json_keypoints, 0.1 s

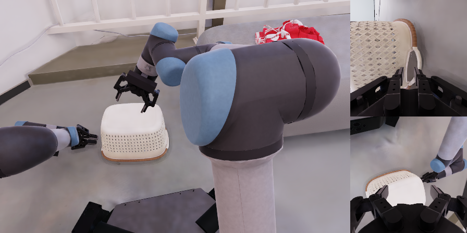R 650 51 335, 1 45 -89, 37 83 42, 85. L 769 239 54, 0 -91 -42, -8 42 -90, 22. Camera -55 41 965, 69 -14 -71, -20 -98 0
{"right": {"points": [648.9, -2.4, 442.0, 630.5, 7.9, 312.8, 669.3, 94.6, 356.5]}, "left": {"points": [769.6, 347.7, 104.0, 767.3, 247.7, 34.5, 770.9, 230.0, 72.5]}}

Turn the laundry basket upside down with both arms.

{"right": {"points": [649.0, -2.3, 442.0, 630.5, 7.9, 312.8, 669.3, 94.8, 356.6]}, "left": {"points": [772.0, 372.9, 153.2, 768.0, 281.6, 65.1, 774.9, 246.7, 139.6]}}
